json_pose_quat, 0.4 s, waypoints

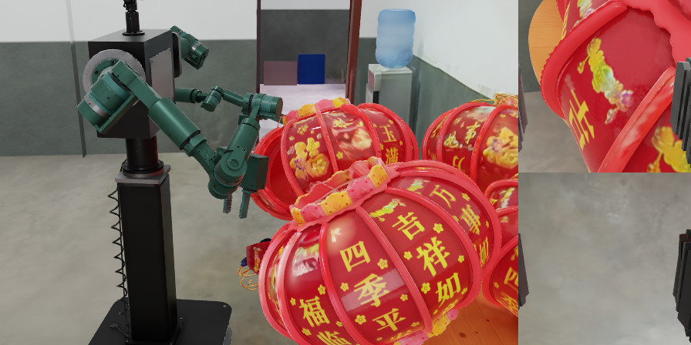R 301 -315 293, -11 -17 -98, 83 -56 0, 51. L 385 502 333, 93 -14 -34, -11 -99 10, 50. Camera 520 -1777 943, -10 93 -34, 99 10 0
{"right": {"position": [0.301, -0.315, 0.293], "rotation": [0.050, 0.877, 0.469, -0.091], "gripper": 0.051}, "left": {"position": [0.385, 0.502, 0.333], "rotation": [0.075, 0.817, -0.017, 0.572], "gripper": 0.050}}

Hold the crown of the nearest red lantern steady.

{"right": {"position": [0.288, -0.247, 0.274], "rotation": [0.093, 0.743, 0.653, -0.117], "gripper": 0.050}, "left": {"position": [0.410, 0.518, 0.358], "rotation": [0.105, 0.818, -0.017, 0.565], "gripper": 0.051}}
